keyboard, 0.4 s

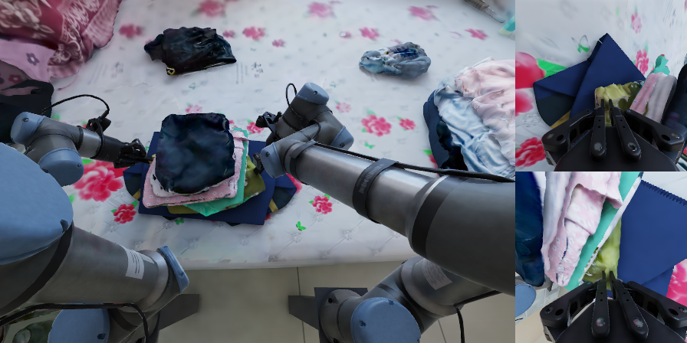R 27 660 356, -43 87 -25, 73 50 47, 9. L -355 667 396, 49 84 26, 75 -55 36, 10. Camera 762, 3 88 47, 100 -4 0

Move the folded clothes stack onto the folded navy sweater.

R> a1 z21 L> f1 s1 k1 z20
